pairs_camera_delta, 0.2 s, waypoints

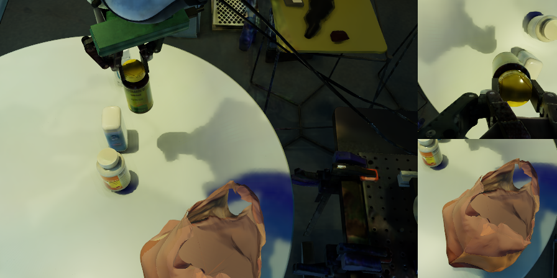R -133 -123 766, 0 54 84, -92 34 -21, 40. Camera 815, 0 -54 -84

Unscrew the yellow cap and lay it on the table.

position x=-27 y=-38 z=+53 rotation rx=-0.6 ry=+4.2 rz=+6.8 grip=-40
